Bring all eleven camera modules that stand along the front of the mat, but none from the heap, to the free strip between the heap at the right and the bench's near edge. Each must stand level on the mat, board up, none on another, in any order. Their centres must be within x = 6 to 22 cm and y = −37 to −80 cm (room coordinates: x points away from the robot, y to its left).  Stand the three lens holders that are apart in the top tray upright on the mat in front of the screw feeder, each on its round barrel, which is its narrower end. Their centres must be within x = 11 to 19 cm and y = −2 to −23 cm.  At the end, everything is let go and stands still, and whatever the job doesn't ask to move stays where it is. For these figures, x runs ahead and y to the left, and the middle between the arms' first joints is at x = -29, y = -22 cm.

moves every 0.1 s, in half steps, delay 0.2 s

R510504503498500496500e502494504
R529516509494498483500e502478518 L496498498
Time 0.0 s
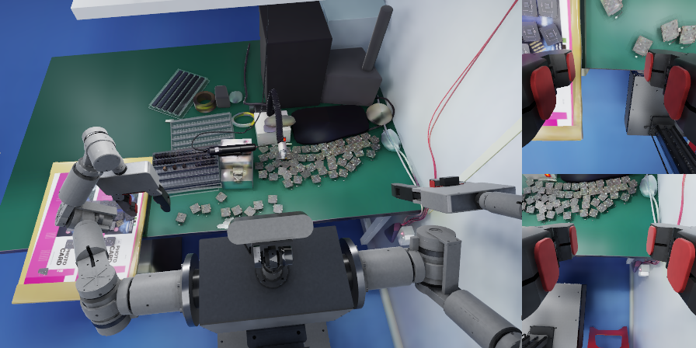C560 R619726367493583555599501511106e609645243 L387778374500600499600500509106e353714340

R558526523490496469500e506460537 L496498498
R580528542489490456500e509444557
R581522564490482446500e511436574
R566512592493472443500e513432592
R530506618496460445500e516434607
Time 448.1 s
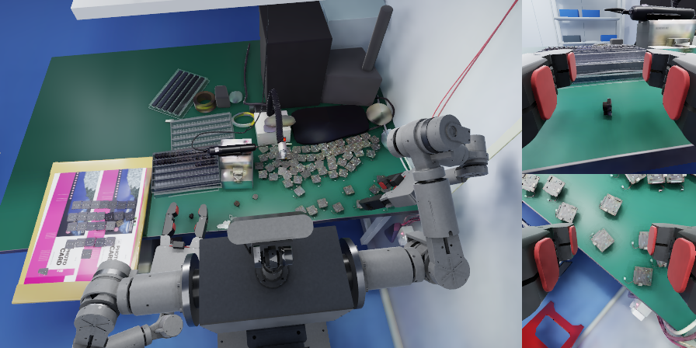C560 R608791393470590530571500570106e584655361 L419800383507502600600506492106e365754242

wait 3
L500500500500512500500
L500498498498526500500
L500496498496532502500
L500498498494534503500
L500498498492534503500
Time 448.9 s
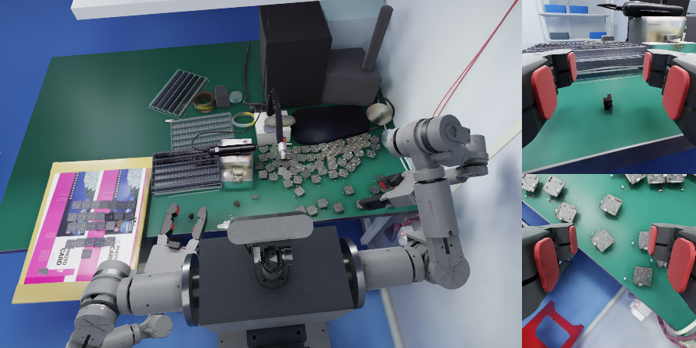C560 R608791393470590530571500570106e584655361 L419801382522505597597505477106e355747246

L500498498491534505500
L500498498491532507500
L500498500491532507500
L500498500489532509500
L500496500489534511500
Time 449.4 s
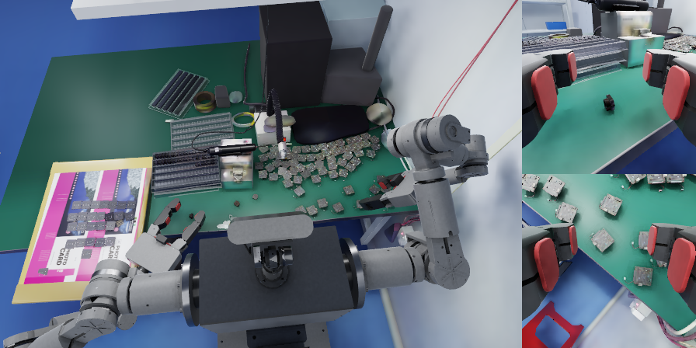C560 R608791393470590530571500570106e584655361 L419799382551514585585505448106e336729258

L498500500488532513500
L498498500488532515500
L500496500488530515500
L500496500490528515500
L500498502490528517500
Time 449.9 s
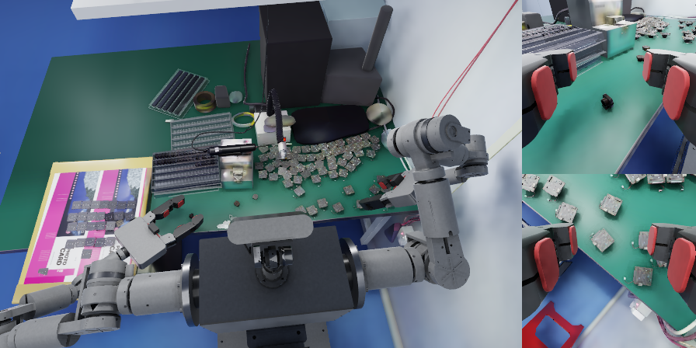C560 R608791393470590530571500570106e584655361 L420799381571530564566505425106e328714268

L502500500488530519500
L500498500489530521500
L500500498491528523500
L502500500493526523500
L500500502493524523500
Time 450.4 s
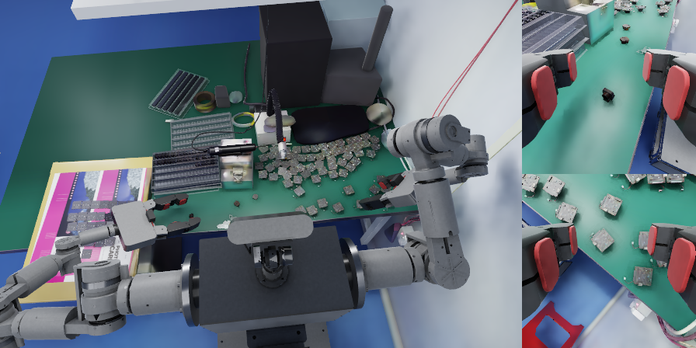C560 R608791393470590530571500570106e584655361 L419800381577549540544504410106e327711277

L500502500491524525500
L500502500493526527500
L502504498493524527500
L500504500495522530500
L500504500494520532500
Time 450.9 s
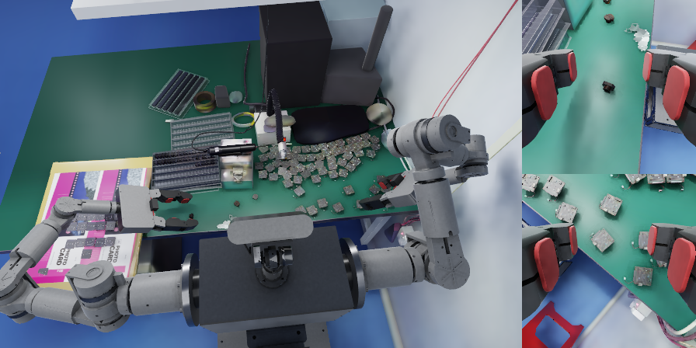C560 R608791393470590530571500570106e584655361 L420801381570568519523504403106e329712293

L498506500494520532500
L498506500497518530500
L502504498498516530500
L500502502500510518500
L502504498498508514500
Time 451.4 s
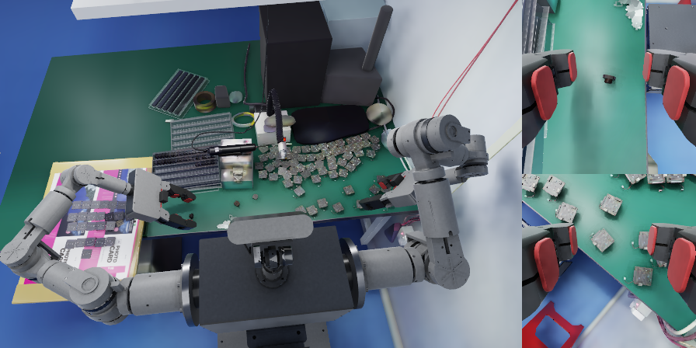C560 R608791393470590530571500570106e584655361 L420803381550586506506503400106e333708311

L498504498498506520500
L500504498499508522500
L498504500500506514500
L498504500500506514500
L498504498500506520500
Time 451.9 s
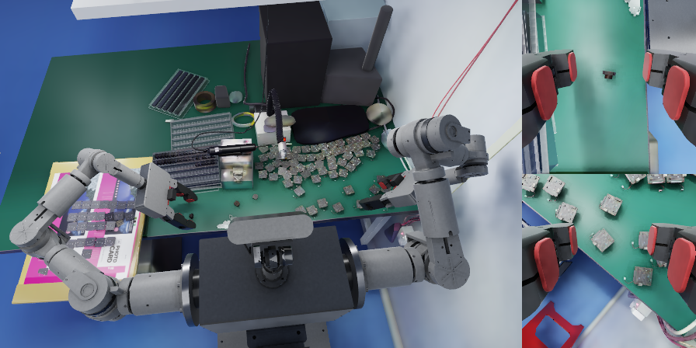C560 R608791393470590530571500570106e584655361 L421803380538593502498503400106e340702323

L498504498499506522500
L500504500499506522500
L500504500499506522500
L500504498502504520500
L500504500500502514500
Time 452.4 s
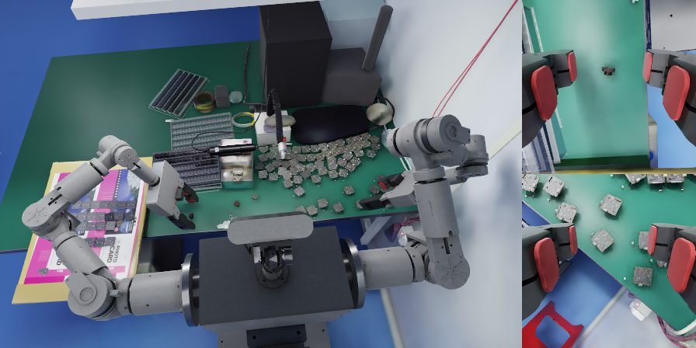C560 R608791393470590530571500570106e584655361 L421805380519598500493501400106e348697333

L500504500500502514500
L500504498500502516500
L500500500501502510500
hold
hold
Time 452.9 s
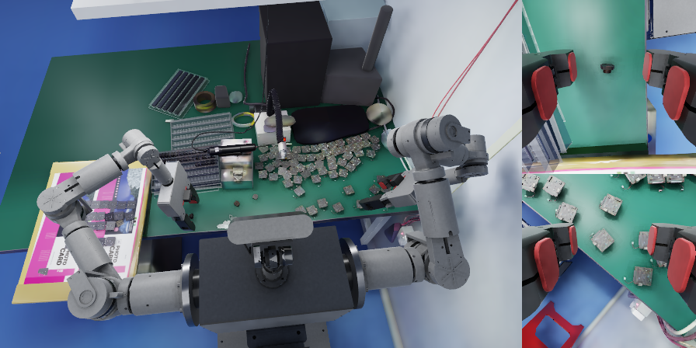C560 R608791393470590530571500570106e584655361 L422805379507600500490501400106e356693341

hold
hold
L498506502
L498512502
L500512502500502500500
L502510502
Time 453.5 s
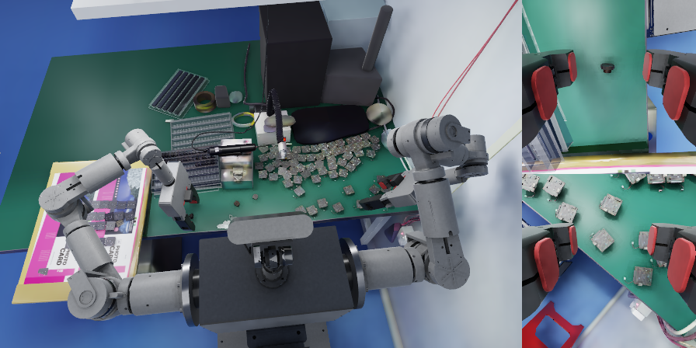C560 R608791393470590530571500570106e584655361 L421806380506600501491501400106e357693341

L502510502500504500500
L500508502
L500508502
L502508502
L502506502
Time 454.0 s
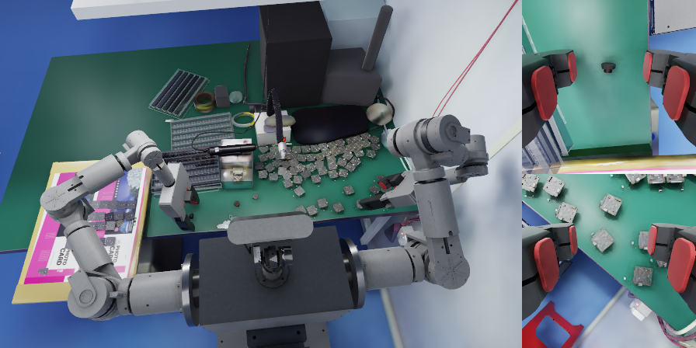C560 R608791393470590530571500570106e584655361 L420809380506600500489501401106e357694342

L500504502
L500504502500502500500
L500506502
L500504502
L502502500
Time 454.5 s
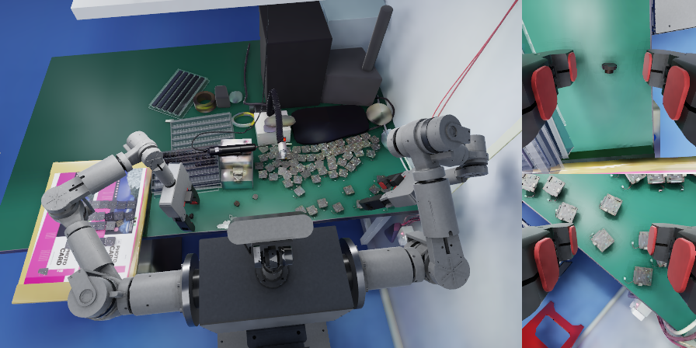C560 R608791393470590530571500570106e584655361 L420810381506600500488501401106e357695342

L502504500
L500506500
L500504500
L502502502
L502504502
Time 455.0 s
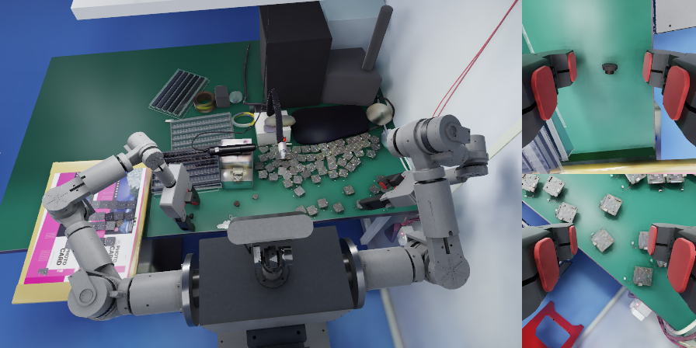C560 R608791393470590530571500570106e584655361 L420811381506600500488501401106e357695342

L500504500
L500504500
L502504500
hold
hold
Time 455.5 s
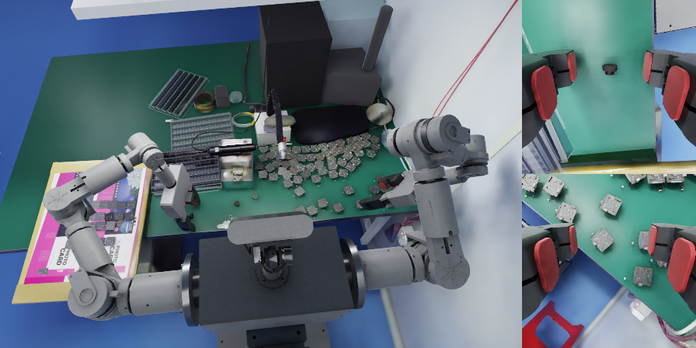C560 R608791393470590530571500570106e584655361 L420812381506600500488501401106e357696342

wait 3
L500502500
hold
L500502502
L500504500
L500504500
L500504500
hold
L498504500
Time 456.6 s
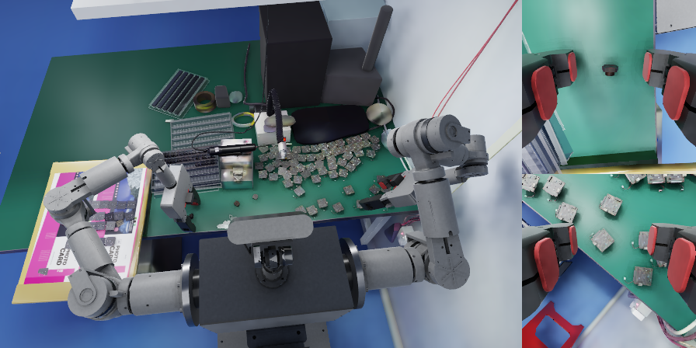C560 R608791393470590530571500570106e584655361 L420813381506600500488501401106e357696342

L500504500
L500504500
hold
L500504500
L500504500
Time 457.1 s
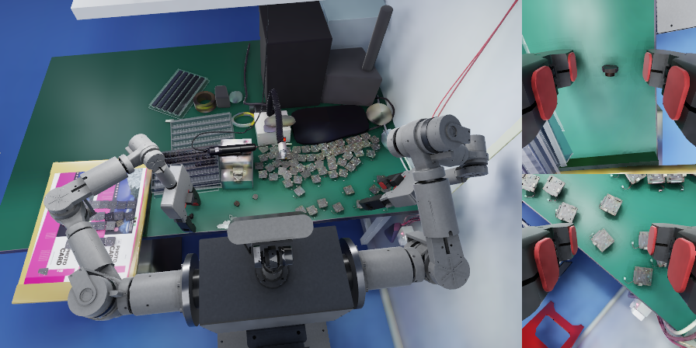C560 R608791393470590530571500570106e584655361 L420814381506600500488501401106e357697342

L500504500
hold
L500504500
L500500500
L500500500
L500500500
L498498500
hold
L500498498500500500460
L500496498500500502460
L500498500500500502487
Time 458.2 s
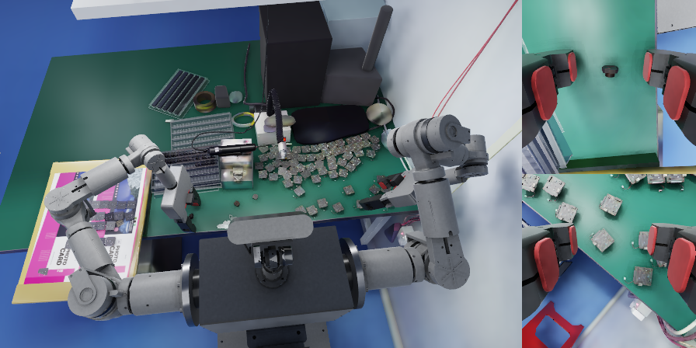C560 R608791393470590530571500570106e584655361 L420814381506600500488501401063e358697342

L500500500500500500495
L498502500500500500516
L498504500
L500504500
L500504498500500500508
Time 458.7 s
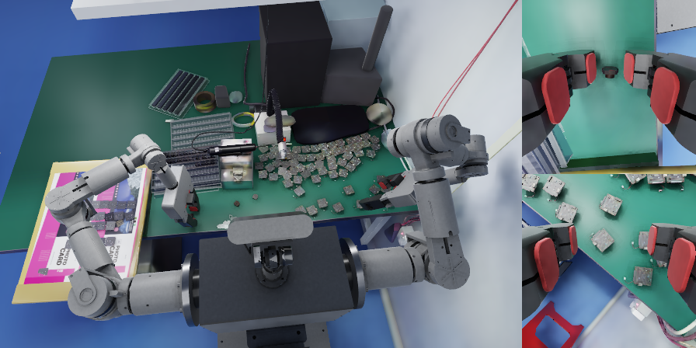C560 R608791393470590530571500570106e584655361 L421814381506600500488501401047e358697342

L500504500
L500504500
L500506500500500500460
L498506500500500500460
L498504500500500500486
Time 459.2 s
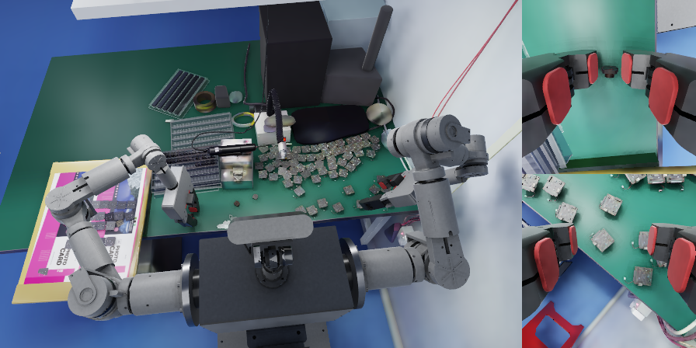C560 R608791393470590530571500570106e584655361 L421815381505600500488501401025e358697342

hold
L500502500
hold
hold
L500500500
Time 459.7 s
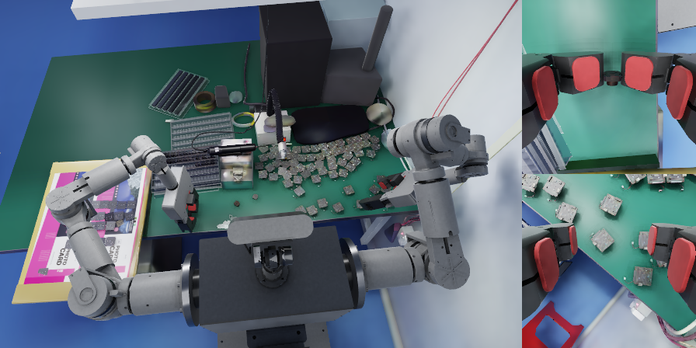C560 R608791393470590530571500570106e584655361 L420815381505600500488501401002e358696342

L500480500
L500462500
L500444502
L500434500
L500460498
L500490498
hold
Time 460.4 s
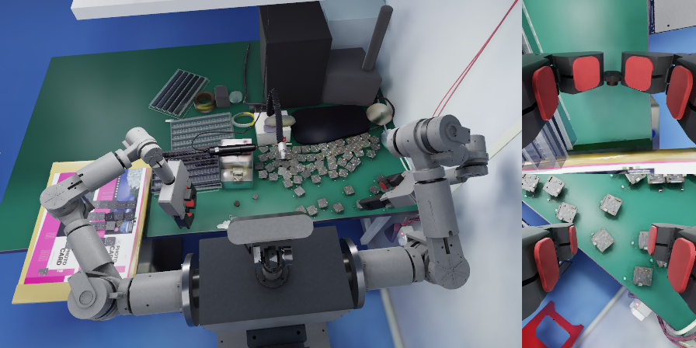C560 R608791393470590530571500570106e584655361 L420803382505600501488502401002e358693342

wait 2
L506502497498502498499e500506500
L530508487497506490499e492520497
L555514476494510479499e483542490
L578514467494514469499e474560481
L593510463494514461499e467574470
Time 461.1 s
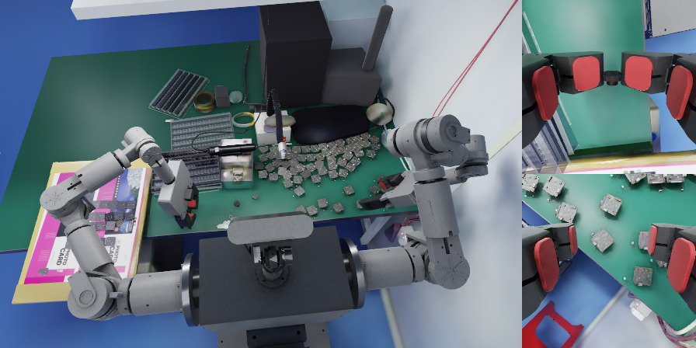C560 R608791393470590530571500570106e584655361 L426805378513599498483500401002e356697340

L595502467497514455499e465584458
L590494474500512452499e462590445
L576484485504508452499e462590433
L555478496509502455499e463584419
L529476509513498459499e462576409
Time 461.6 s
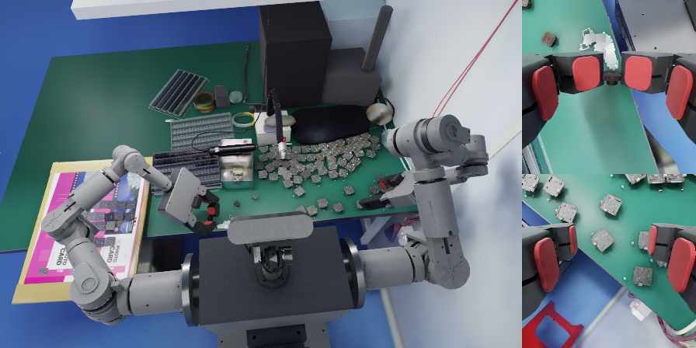C560 R608791393470590530571500570106e584655361 L450804371551586493472509404002e347717328

L502478520516494464499e467562403
L479484526518490470499e470552398
L460488532519486478499e473538402
L446496528518486486499e478524409
L440496527517488492499e483512421
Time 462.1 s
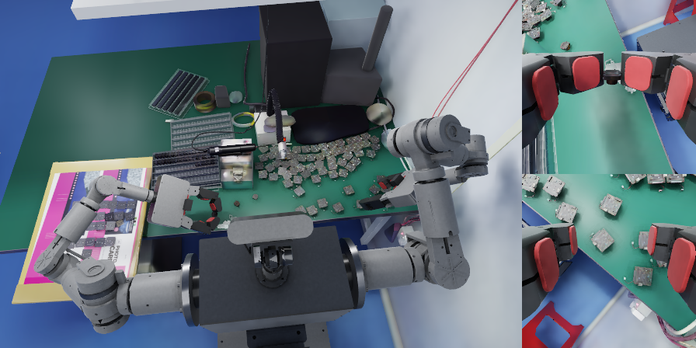C560 R608791393470590530571500570106e584655361 L449798377574566510484532407002e339732305

L443500522515488496499e486506434
L454502517510490497499e490502450
L471502509506496499499e495500471
L488500503e497500490
hold
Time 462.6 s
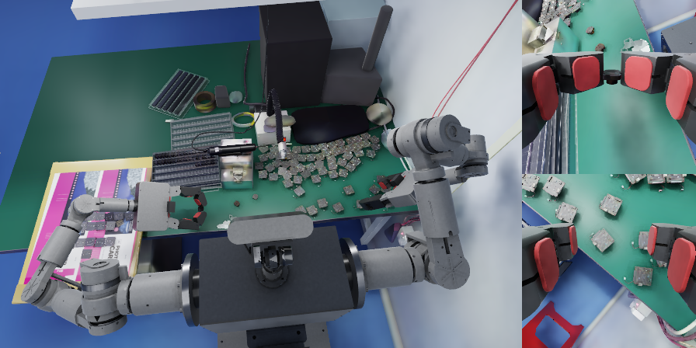C560 R608791393470590530571500570106e584655361 L436798383576561524494543410002e335735290

hold
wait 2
L514498500500500496499e502506498
L549488498504502486499e513524495
L593474495507502475499e527548491
L623456496508500463499e545568481
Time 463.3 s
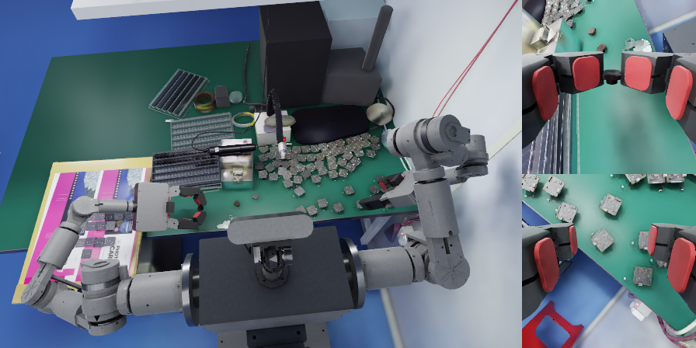C560 R608791393470590530571500570106e584655361 L443796383580555525496546411002e339741287

L637440500510494453499e560582467
L630430507508486449499e577590447
L600428526502474446499e593588426
L562440541498462445499e608578406
L514468554491450453499e616560387
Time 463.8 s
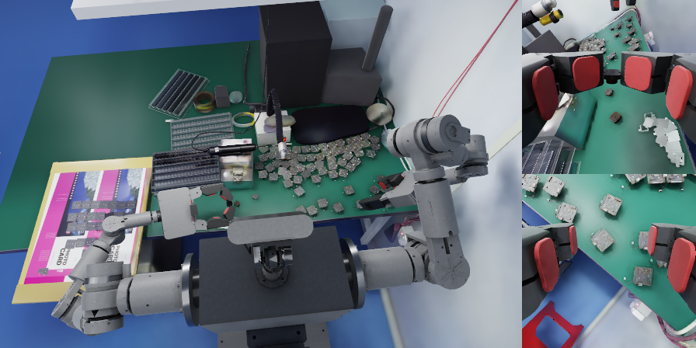C560 R608791393470590530571500570106e584655361 L473781385591518536524549416002e355756276

L471506557483444460499e623538378
L436552547475442469499e623514380
L418586529471444476499e618494385
L413608506468448484499e606478400
L421612483467458490499e588468416
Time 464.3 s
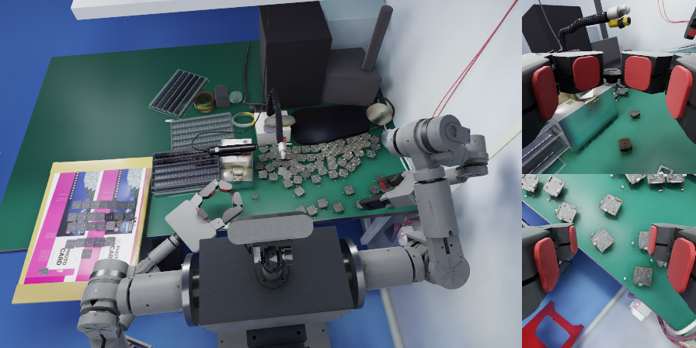C560 R608791393470590530571500570106e584655361 L464786397565499576575521437002e383766249

L437600472472470495499e566470439
L466560480484482496499e540480466
L489522493494494499499e516492488
L498504498
hold
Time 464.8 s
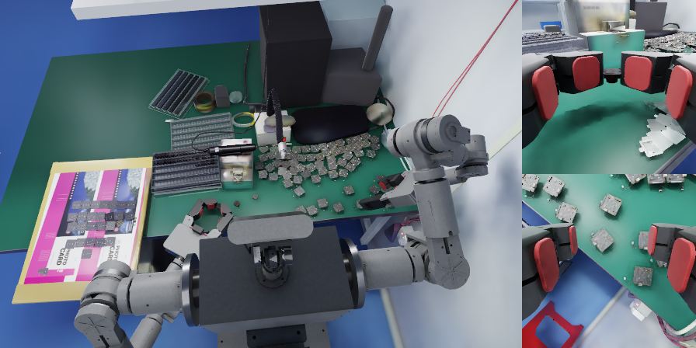C560 R608791393470590530571500570106e584655361 L450806393545513589589507454002e400761233

hold
hold
L500506500
L500510500500500498499
L500510500
L500508500
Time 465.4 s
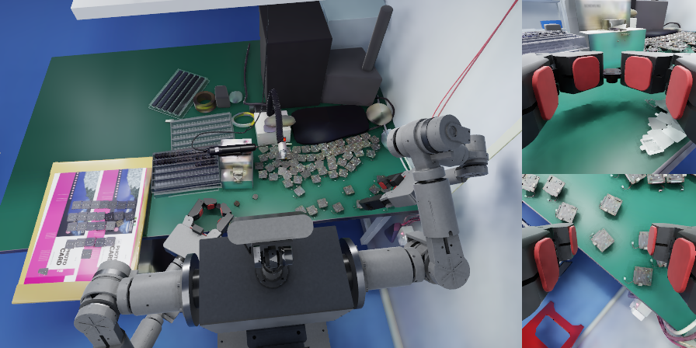C560 R608791393470590530571500570106e584655361 L450807393545513589589507454002e400761233

L500508500502500500499
L500506502
L500506502
L500506500
L500506500
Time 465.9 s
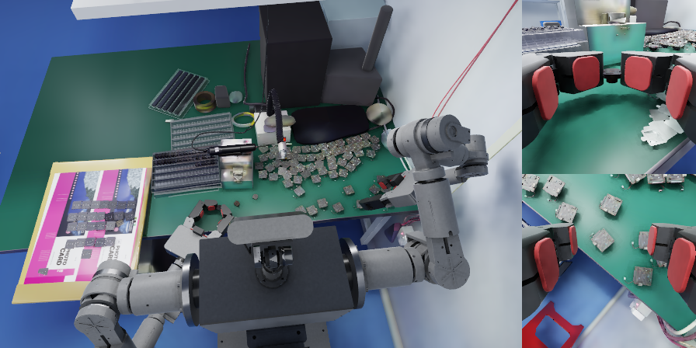C560 R608791393470590530571500570106e584655361 L450809394545512589589507454002e401762235

L500504500502500498499
hold
L500502500
L500504500
L500502502
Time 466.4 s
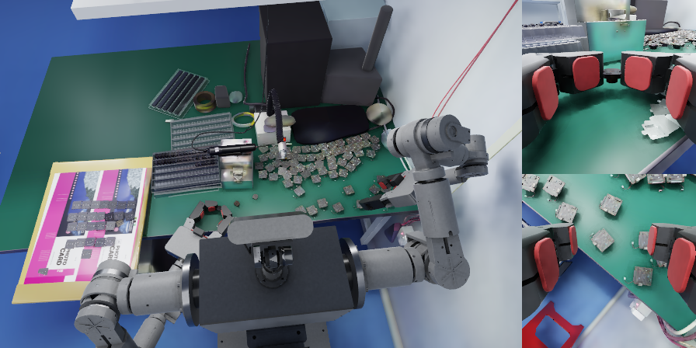C560 R608791393470590530571500570106e584655361 L450811393545511589589507454002e402763236

L500504500
L500504500
L500504500
L500502500
L500504500
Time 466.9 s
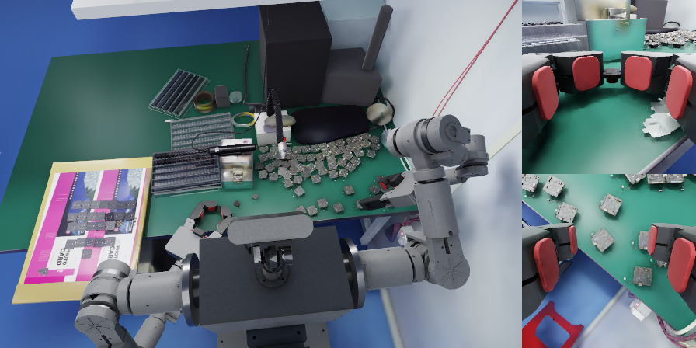C560 R608791393470590530571500570106e584655361 L450812393545511589589507454002e402763236

L500504500
hold
hold
hold
hold
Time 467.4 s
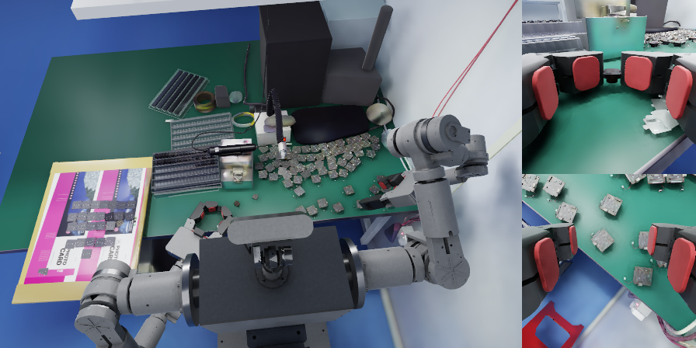C560 R608791393470590530571500570106e584655361 L450813393545511589589507454002e403763237

L500500502
L500502500
L500504500
hold
L500502500
L500504500
hold
L500504500
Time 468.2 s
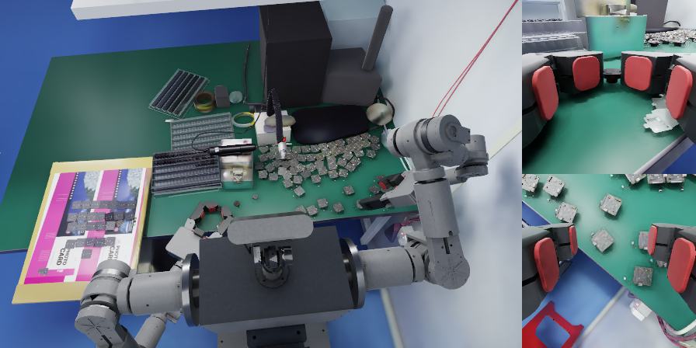C560 R608791393470590530571500570106e584655361 L450813393545511589589506454002e403764237

L500504500
L500504500
L500506500
L500504500
L500500500
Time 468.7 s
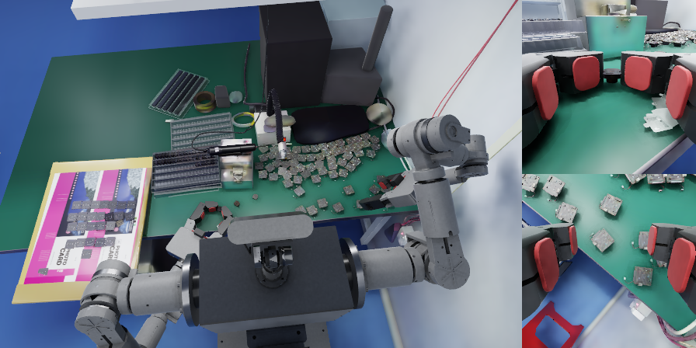C560 R608791393470590530571500570106e584655361 L450813394545510589589506454002e403764237

hold
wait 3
L500498500
L500496500
L500496500
L500496500
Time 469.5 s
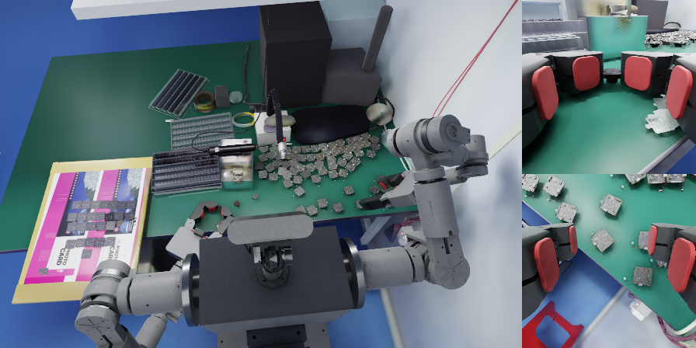C560 R608791393470590530571500570106e584655361 L450813394545510589589506455002e403764237

L500496498500500500540
L498498496500500500540
L498496496500500500537
L498494496500500498509
L498488496
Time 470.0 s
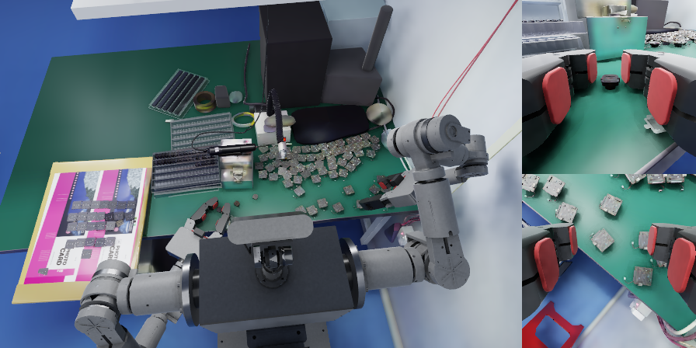C560 R608791393470590530571500570106e584655361 L450813393545510589589506455053e403763236

L498484498500500500507
L498468496500500500506
L498454496
L499444494500500500540
L497440494500500500540
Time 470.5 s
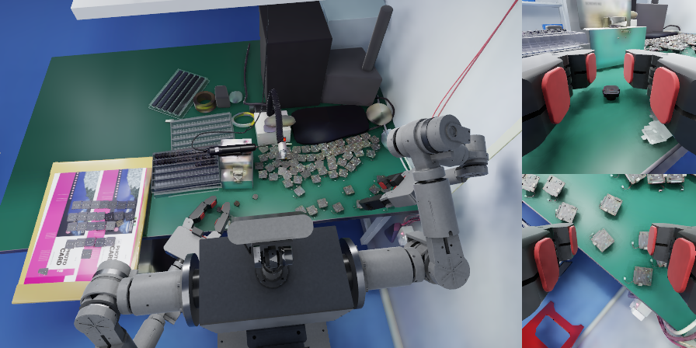C560 R608791393470590530571500570106e584655361 L449805393544510589589506455046e402761234

L496464498500500500524
L500494498498500500522
L500500498498500500506
hold
hold
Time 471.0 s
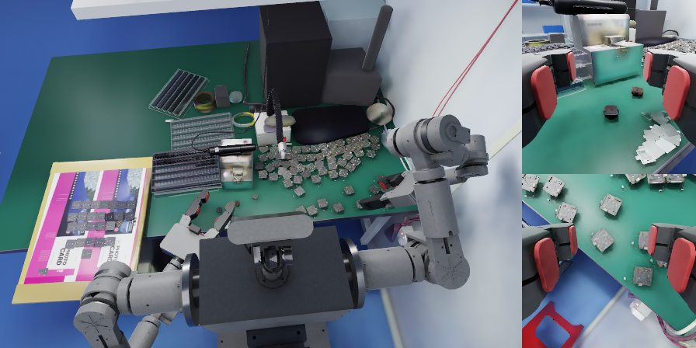C560 R608791393470590530571500570106e584655361 L449798392544510589589507455106e400757229

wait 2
L461494504501492506500e509492489
L358482506505472523500e522470464
L247470490507454543500e531444439
L197460460502448555500e538428430
L220458435495454556500e537426438
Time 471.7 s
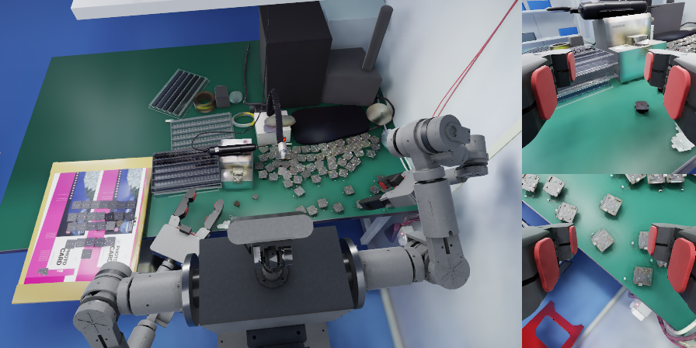C560 R608791393470590530571500570106e584655361 L420794392525513596593524472106e402752224

L319468445493472539500e525448461
L430486476496490516500e510480485
L491498495
hold
hold
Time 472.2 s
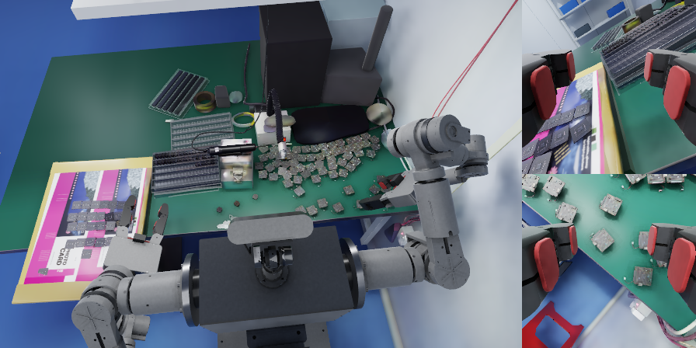C560 R608791393470590530571500570106e584655361 L380787382498519598586550492106e408741214

hold
hold
hold
hold
hold
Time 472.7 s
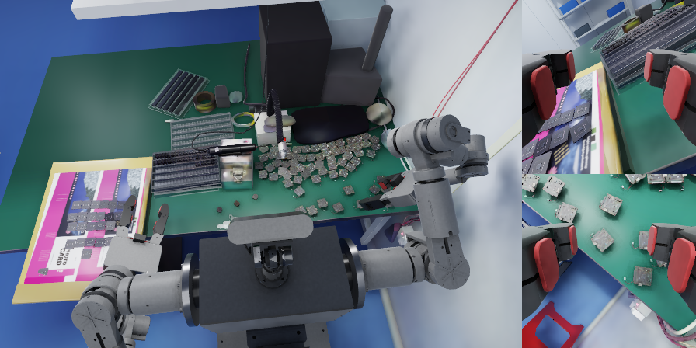C560 R608791393470590530571500570106e584655361 L380787382498519598586550492106e408741214

hold
hold
hold
hold
hold
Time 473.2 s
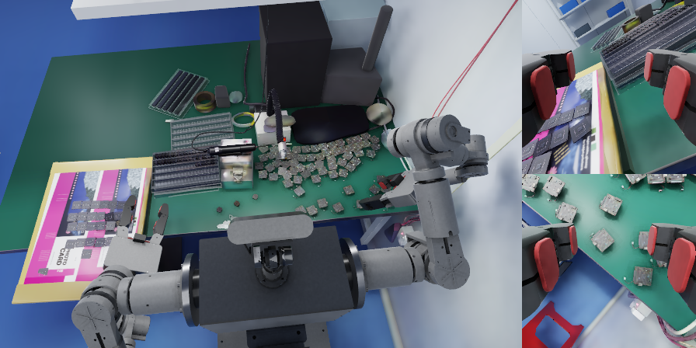C560 R608791393470590530571500570106e584655361 L380787382498519598586550492106e408741214

hold
hold
hold
hold
hold
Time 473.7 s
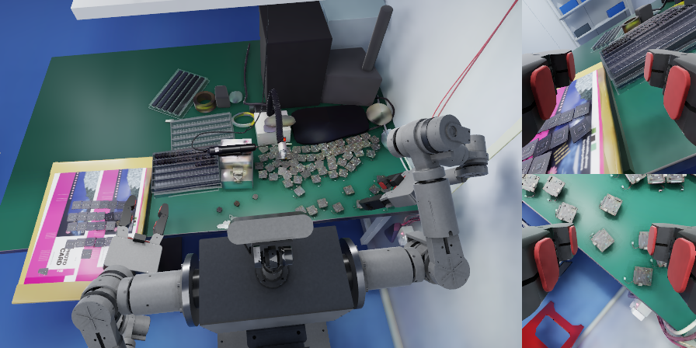C560 R608791393470590530571500570106e584655361 L380787382498519598586550492106e408741214

done
